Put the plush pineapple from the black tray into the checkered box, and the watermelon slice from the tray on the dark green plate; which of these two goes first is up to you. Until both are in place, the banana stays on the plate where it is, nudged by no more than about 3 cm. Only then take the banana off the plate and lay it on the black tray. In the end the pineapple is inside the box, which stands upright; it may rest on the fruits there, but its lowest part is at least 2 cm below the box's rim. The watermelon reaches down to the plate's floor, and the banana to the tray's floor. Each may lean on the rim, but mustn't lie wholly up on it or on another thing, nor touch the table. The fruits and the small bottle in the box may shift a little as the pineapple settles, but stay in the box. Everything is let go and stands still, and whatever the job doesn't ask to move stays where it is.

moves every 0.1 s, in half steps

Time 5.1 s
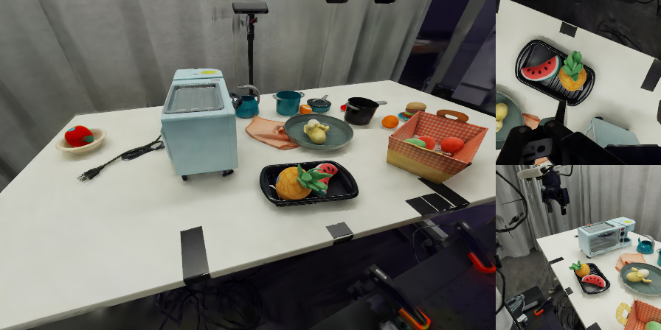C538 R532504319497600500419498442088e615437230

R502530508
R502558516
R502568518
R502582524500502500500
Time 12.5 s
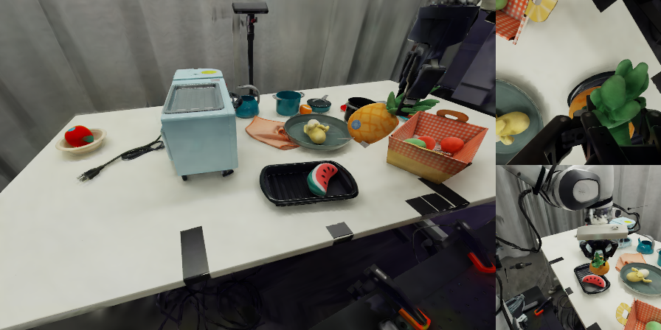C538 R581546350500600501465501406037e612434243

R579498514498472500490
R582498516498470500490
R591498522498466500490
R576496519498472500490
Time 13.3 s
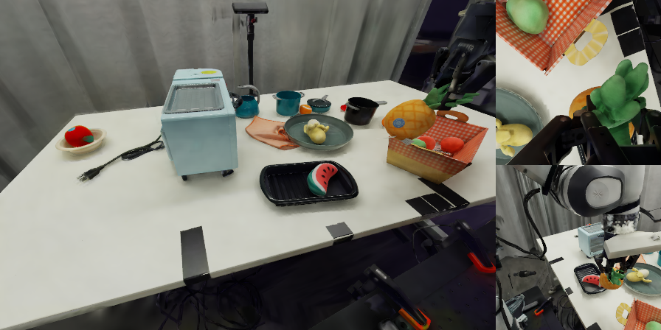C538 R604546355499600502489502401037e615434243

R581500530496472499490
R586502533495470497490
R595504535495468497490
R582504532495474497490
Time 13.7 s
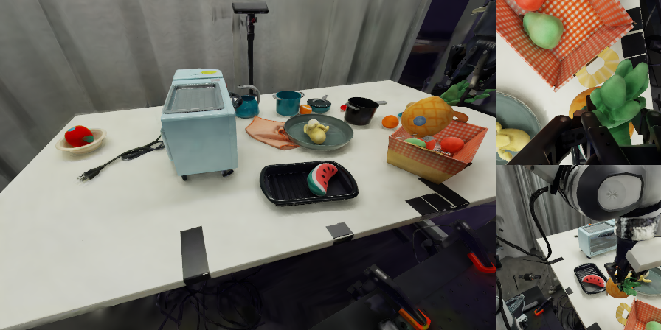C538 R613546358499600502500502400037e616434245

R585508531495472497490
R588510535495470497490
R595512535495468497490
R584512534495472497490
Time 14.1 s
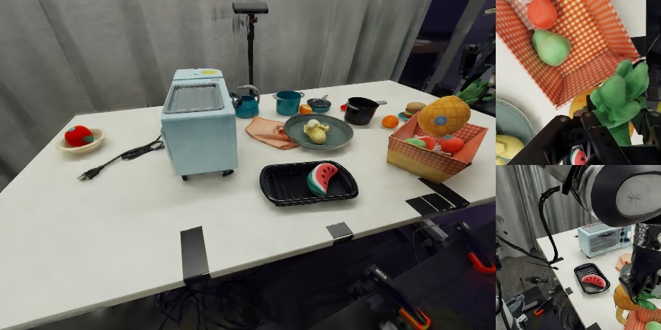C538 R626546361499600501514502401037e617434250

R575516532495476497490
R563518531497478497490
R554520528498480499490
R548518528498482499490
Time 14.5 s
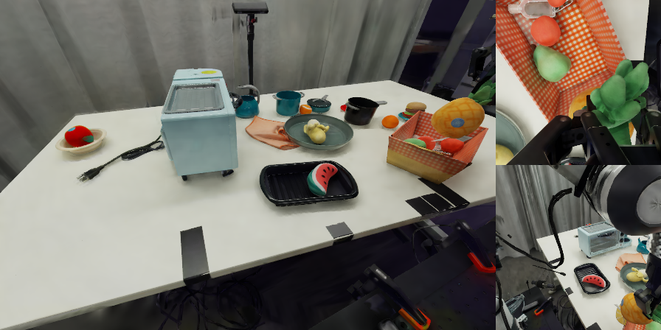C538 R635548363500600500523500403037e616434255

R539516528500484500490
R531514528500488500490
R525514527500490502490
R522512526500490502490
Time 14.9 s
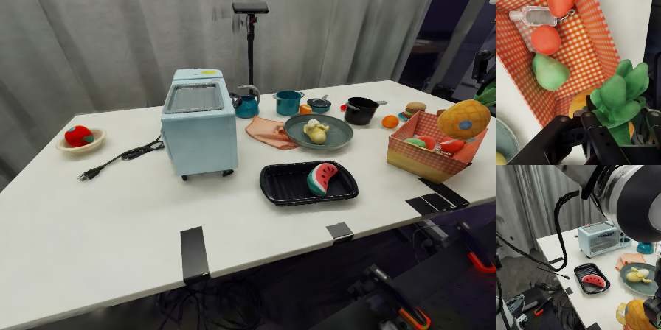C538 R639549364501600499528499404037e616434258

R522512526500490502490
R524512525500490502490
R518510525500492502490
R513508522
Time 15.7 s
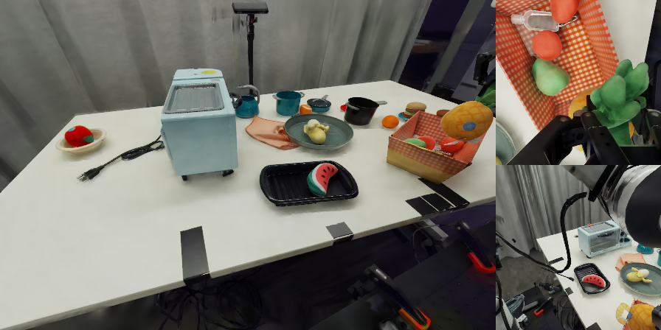C538 R642550366501600499532499405037e615434261

R504504516
R501504512
R500502508
hold
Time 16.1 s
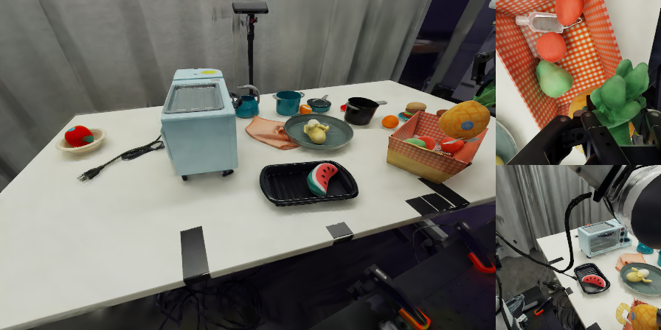C538 R643551368500600499533499406037e615434263

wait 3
R499498496
R497498497
R497498497
R497498497
R497498497
R497498497
R495528505502496500490
R493556514502492501490
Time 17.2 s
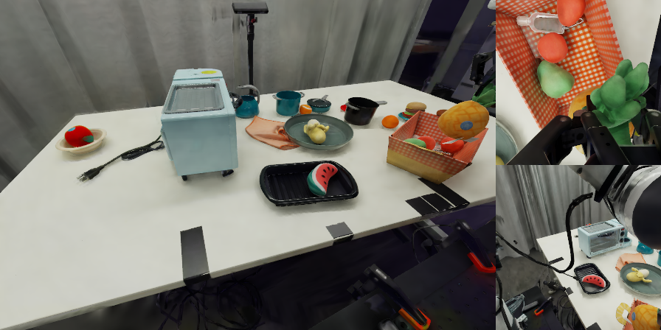C538 R643552368500600500534500406037e614434265

R493570516500492500490
R498592511498490499490
R504600507497490497490
R505598505497490497490
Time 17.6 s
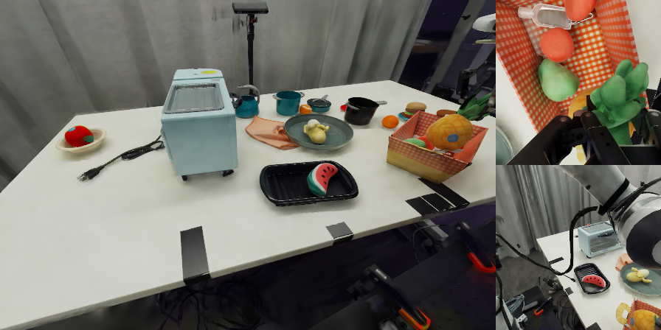C538 R641562370499600501538501408037e612435272

R507586503497492497490
R507572503499494496490
R507560503
R504550501
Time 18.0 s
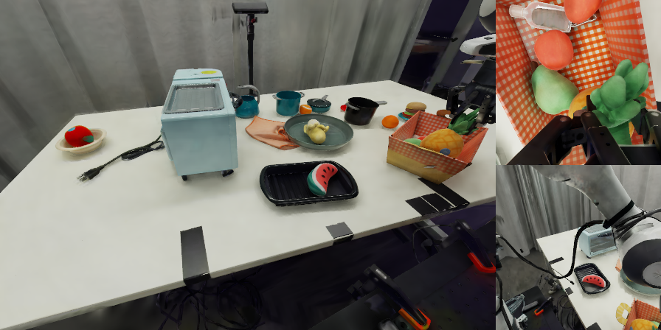C538 R642572370500600500540500409037e609437280

R502542500
R500538498
R498536499
R498536499
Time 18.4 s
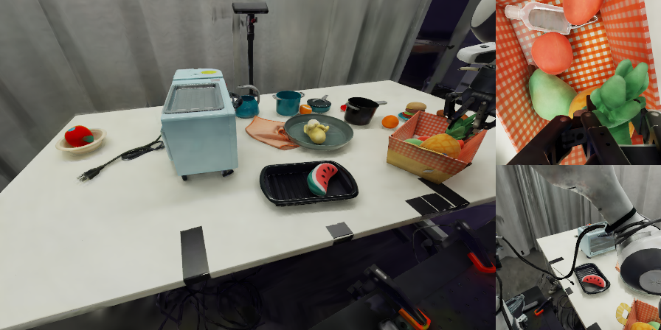C538 R642575370500600501541501409037e608438283

R498536499
R498536499
R498532499498500499529
R497530497498500499529
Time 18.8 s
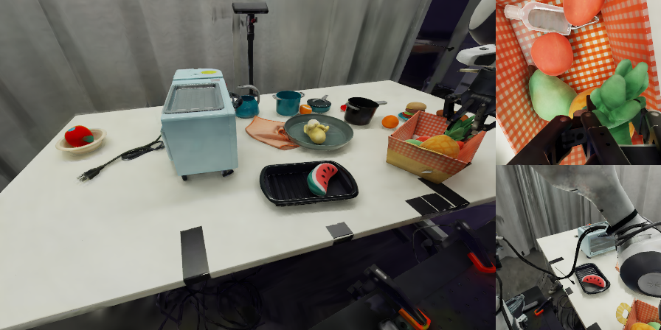C538 R642576370499600501541501409040e607438284

R497530497498500499529
R497526497498500499522
R500520498498500499512
R501514498
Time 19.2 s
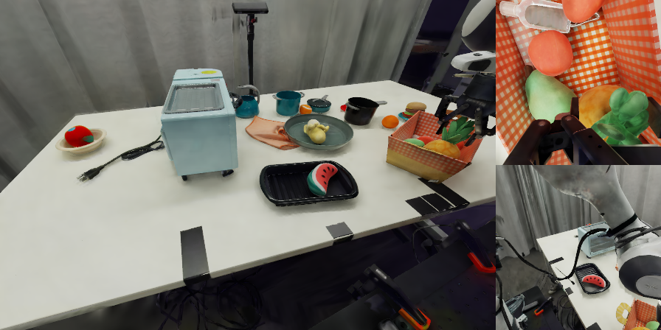C538 R642579370500600500541500409066e606439286

R503506497
hold
hold
R500496502
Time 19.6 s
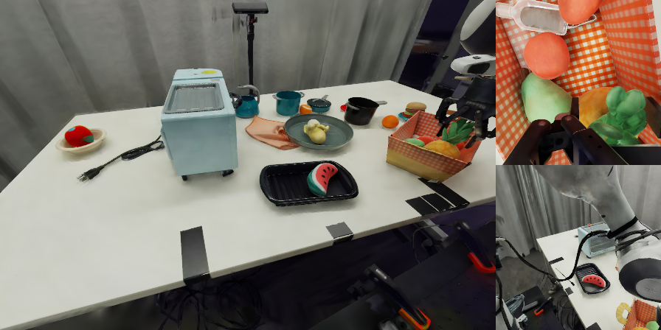C538 R642580370500600499540499409066e606440287

R499496502
R497496503
R497496503
R499496502
R498496500
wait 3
R498466499500500500522
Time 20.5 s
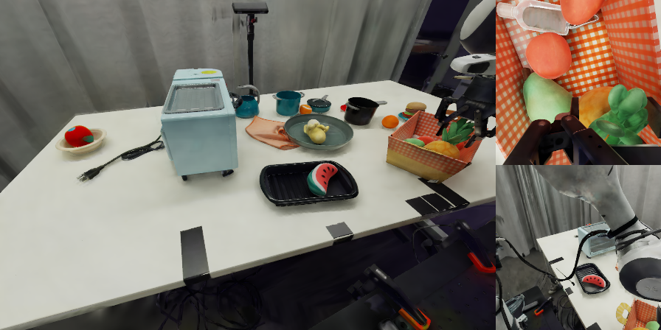C538 R642580370500600500541500409066e606439286

R500434498500500500522
R475402491500492500520
R451382483498488500510
R424406473498486500500
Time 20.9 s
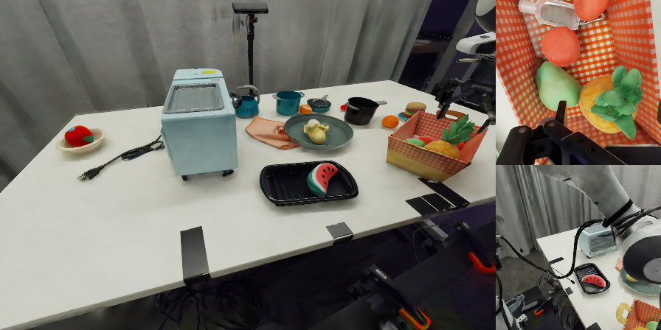C538 R639568372500600501545501411088e609436278

R406438469498486500500
R397474463496486499500
R421498463495492497500
R423508462493492496500
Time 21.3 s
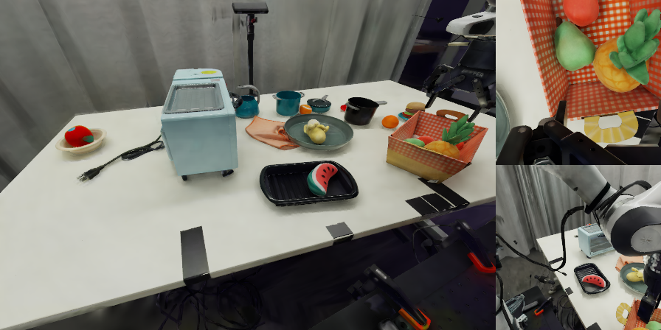C538 R627561370498600502552503414088e611434268

R424510464495490495500
R414508465495488497500
R432504471497492497500
R430504471497492497500
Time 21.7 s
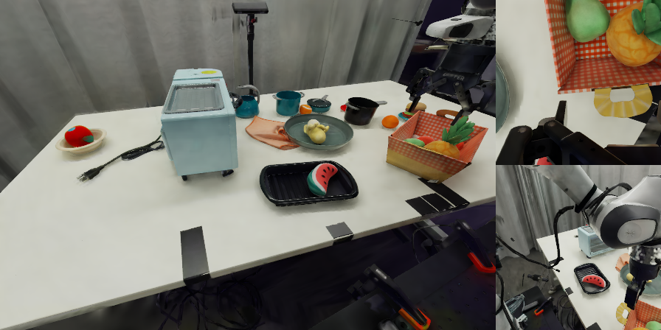C538 R613562367498600501558502418088e611434266

R427506470497490497500
R417508468497488495500
R434508472499492494500
R432514473499492494500
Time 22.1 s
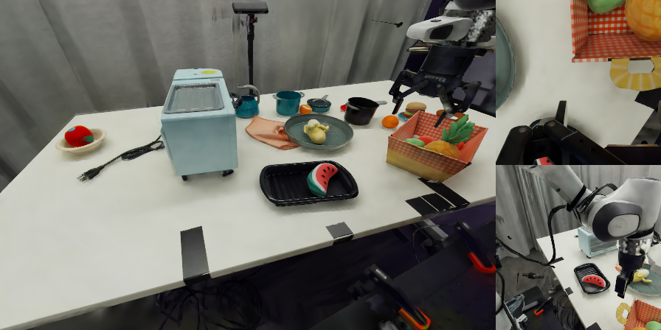C538 R603562365498600500562501422088e610434264

R430518473499492496500
R419522472499490496500
R437520478501492496500
R431526479501492496500
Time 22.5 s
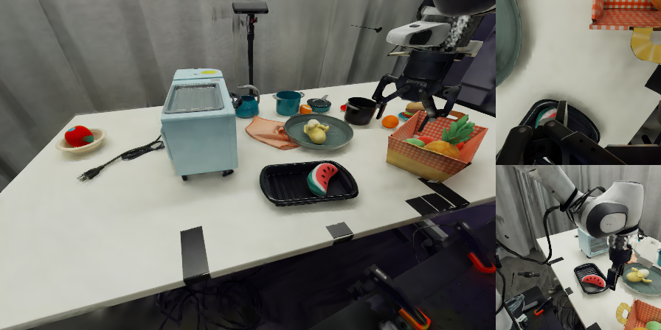C538 R591564362499600500568501426088e609433264

R429530480501492498500
R419538478500490498500
R436534482500492498500
R432542483499492496500
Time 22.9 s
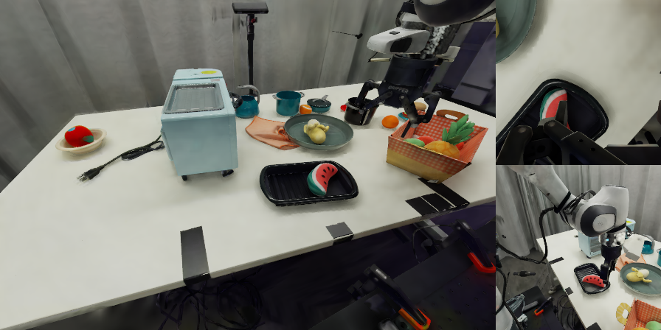C538 R580566360499600500573501432088e607434265

R429548486499492496500
R418556484500492498500
R435550486
R433552487499494496500
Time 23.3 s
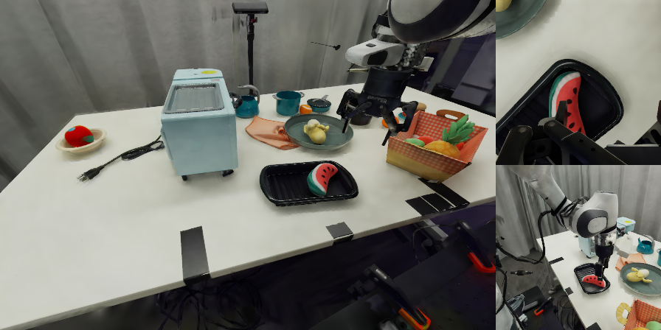C538 R571570358499600501577501436088e603434268

R431552487499492496500
R423552487499492496500
R434546491500494498500
R441544493499496496500
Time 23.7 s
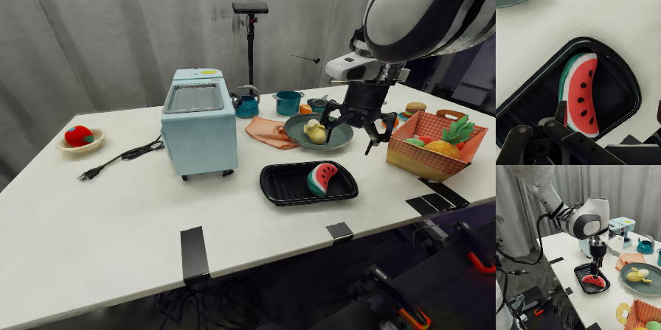C538 R560575355499600501581501441088e598435272

R450540497499496496500
R455536500
R459534499500498498500
R463532500
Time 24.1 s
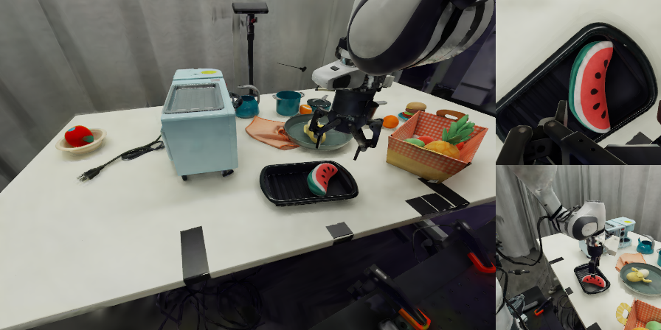C538 R555578354499600501583501444088e595436274

R469530501
R473526500499500496500
R476526502
R475524500500500498500
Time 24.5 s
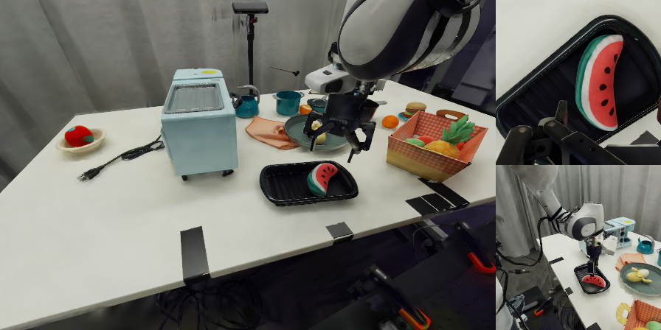C538 R551580354499600501584501445088e592437276

R475526500
R482524500
R486522501
R490518502
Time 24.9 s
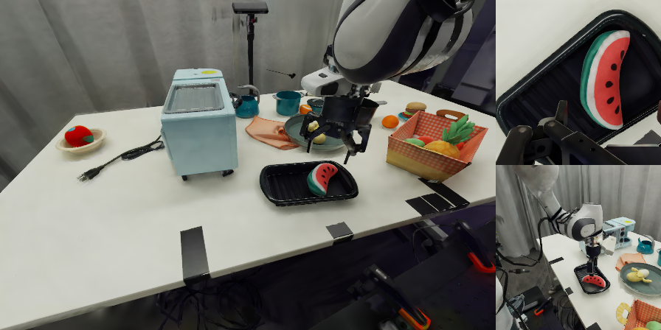C538 R549581354499600501584501446088e591437277

R492516502
R492516502
R494516499
R494516499
R496512501
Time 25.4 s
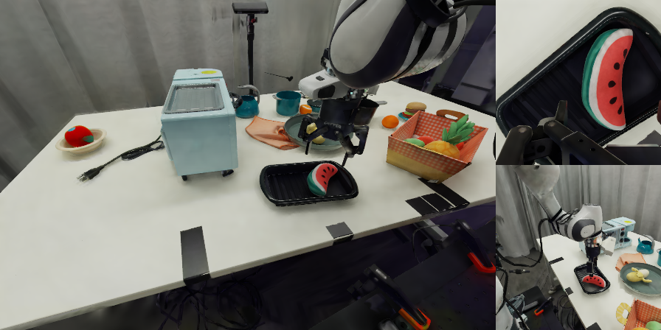C538 R548582353500600500584501445088e590438278

R499506502
R503502503
R505498503
R504496501
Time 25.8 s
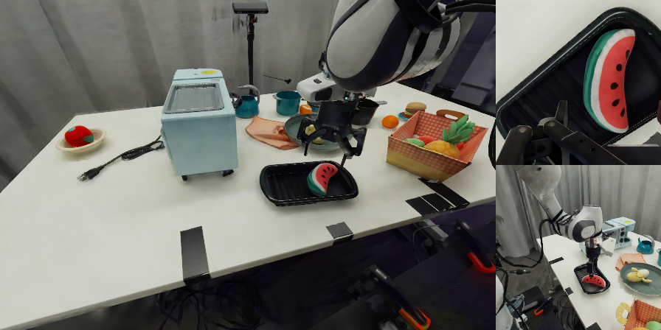C538 R548583354500600500583500445088e589438279

R502496500
R500496498
R500496498
R501496498
R501496498
R501496498
R501496498
R499522504
R498546511
R498570511
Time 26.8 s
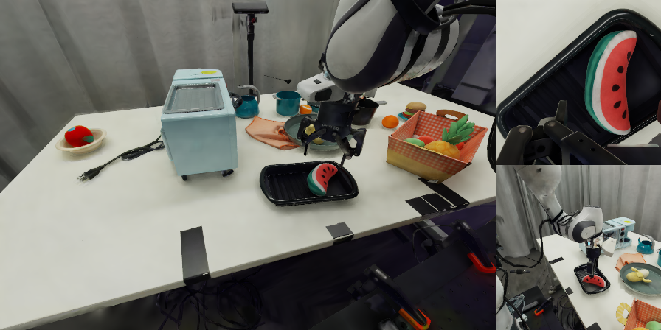C538 R548585355499600501583501444088e588439280

R500590508
R499588504
R497578505
R497548505498496499460
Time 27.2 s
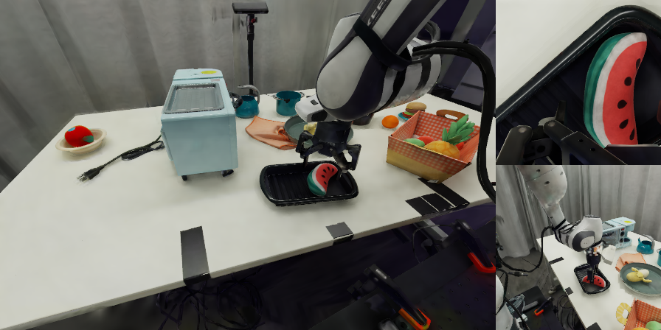C538 R549594354500600501582500443088e582442285

R497522505498496500460
R497506505498496500460
R499502504498496500460
R499502502498496500460
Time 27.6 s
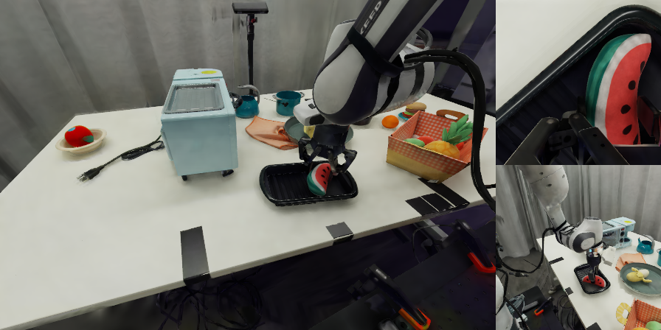C538 R548596355501600501583500444050e581443287

R500504500498496500460
R500504500498496500460
R502502500498496500460
R502472500498496500460
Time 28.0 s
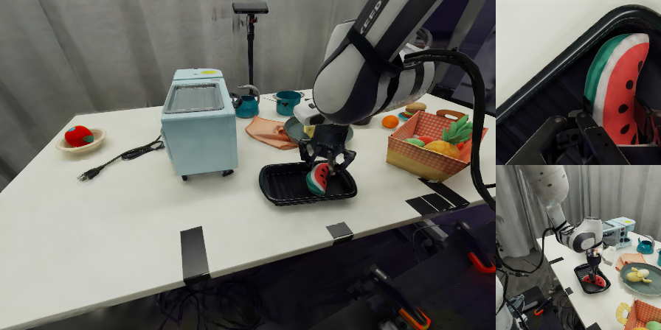C538 R548596355501600501583500444044e581443287

R502442500
R503398503498510500490
R505364505498522500490
R520360534500538498490
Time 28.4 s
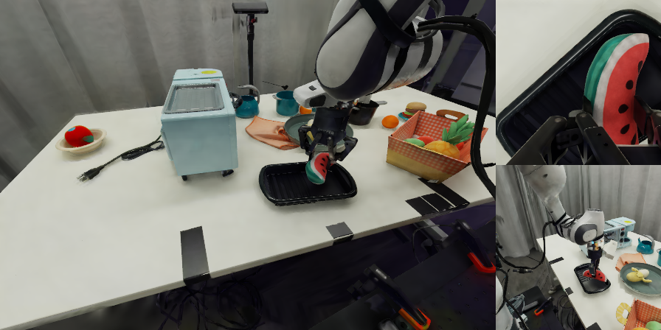C538 R547585357499600500580501441044e586440282

R533370562500548498490
R541412581499548496490
R542454591499546496490
R538486592499542494490
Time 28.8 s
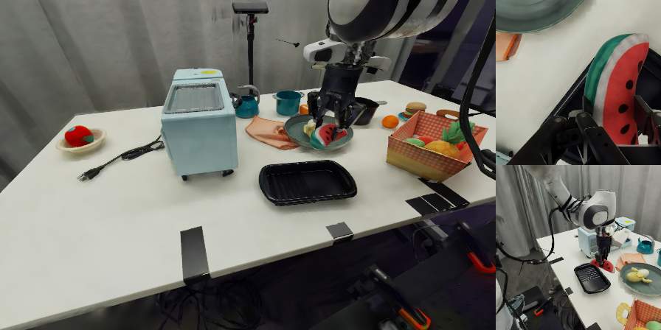C538 R552570368498600501566503425044e592437279

R532506593497542495490
R529514596495542495490
R525516597495542495490
R524516601495542495490
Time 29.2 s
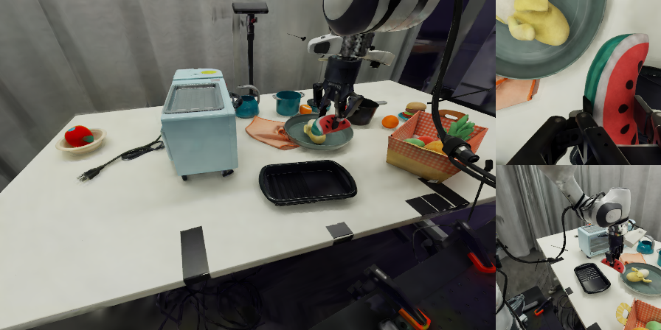C538 R557569381499600501551502414044e589440285

R522514602495542497490
R520514602495542497490
R522512602495542497490
R522512604497542497490
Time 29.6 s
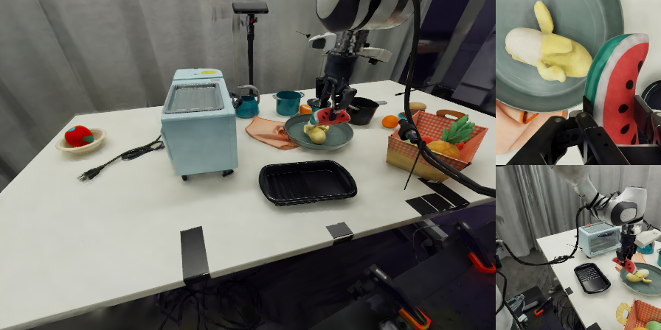C538 R560570393499600501536501407044e586445293

R520512602497542497490
R520512602497542497490
R520514604495542497490
R520514604495542497490
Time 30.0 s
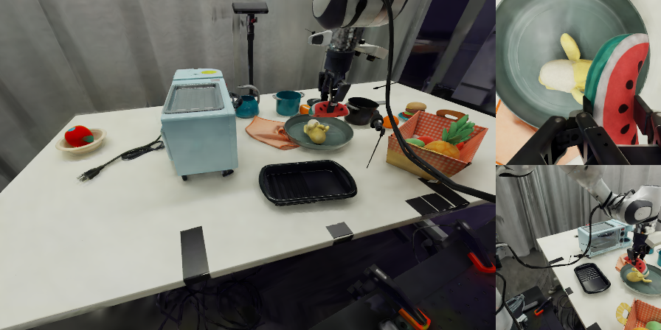C538 R564570409499600501516501401044e584452302

R521514606495542497490
R521514606497542497490
R519514600497540497490
R512514577497532497490
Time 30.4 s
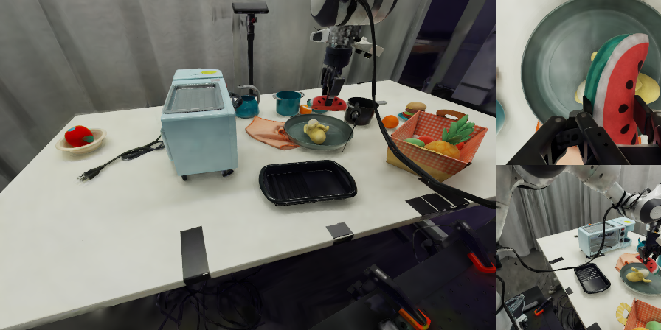C538 R568570422499600501498501400044e583459311

R508514568497528497490
R505512558497524497490
R505510554497522497490
R505510548497520497490
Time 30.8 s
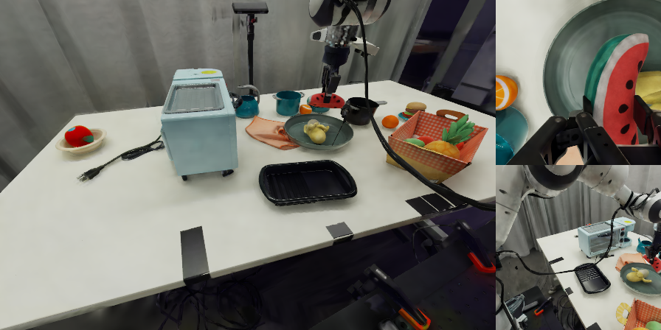C538 R570571430499600501488501401044e582466316

R506510542498518499490
R504510534498516499490
R503510530497514497490
R502508526497514497490
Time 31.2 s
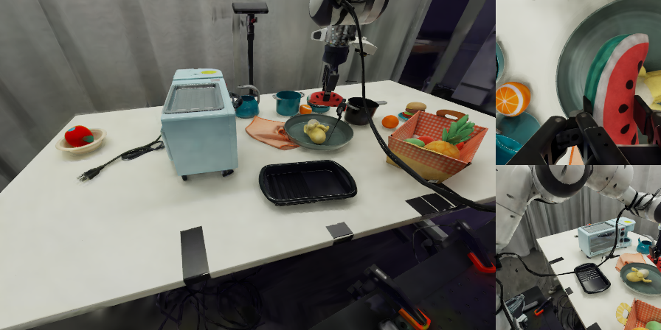C538 R571571434499600501483500401044e583470319

R500508527497514497490
R502508524497514497490
R500508518497510497490
R499510513497508497490
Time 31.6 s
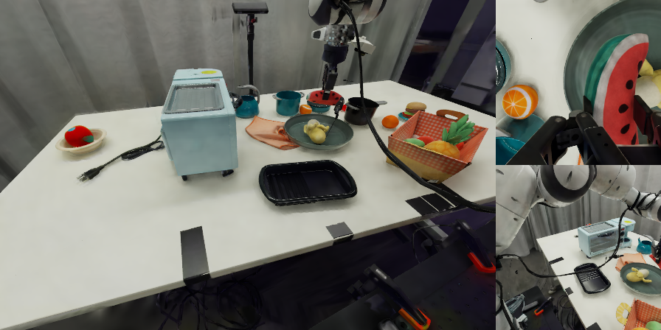C538 R572571437499600500480500402044e583472321

R497510507498508499490
R497508505498506499490
R497508503498506499490
R499506502499506496490
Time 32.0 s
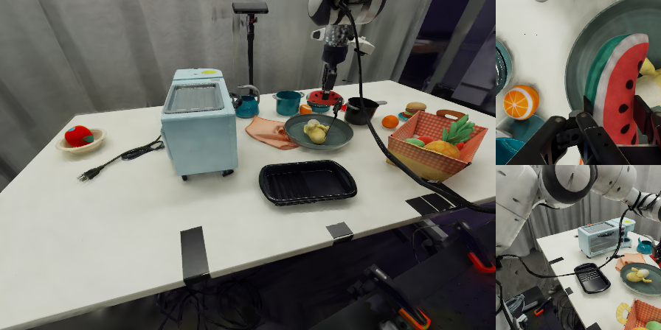C538 R571571437499600500479500402044e583473322

R499506502499506496490
R499506502
hold
hold
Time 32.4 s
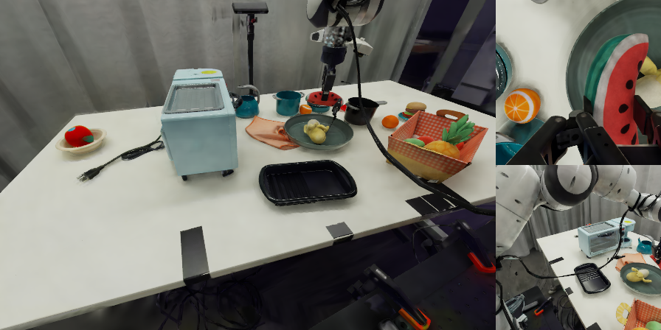C538 R571572438500600500477500403044e582474322

hold
hold
hold
hold
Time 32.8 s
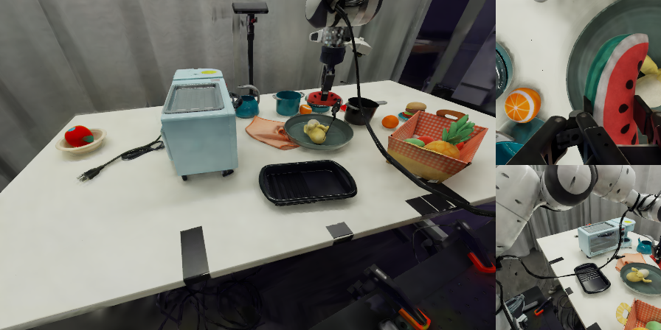C538 R571572438501600500477500403044e582475323

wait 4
R498528499
R496558501
R497582503
R495590505
R494584510
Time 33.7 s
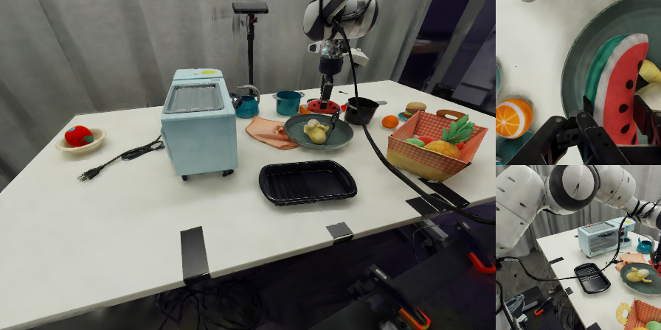C538 R572581437502600498476498403044e581478324

R494566512505498503490
R494550512505498505490
R495538514505500505490
R495530514505500505490
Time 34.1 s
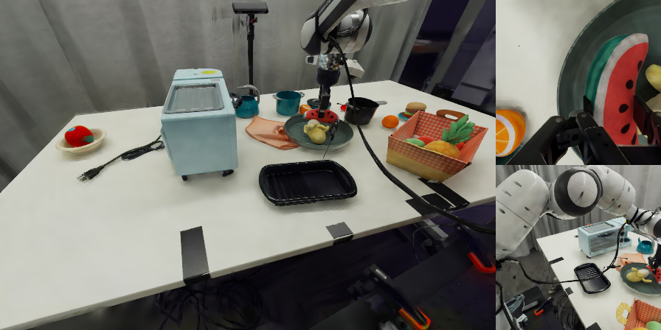C538 R571589437502600497476498403044e580482326

R495526514505498505490
R495526514505498505490
R495526514505498505490
R495526514505498505490
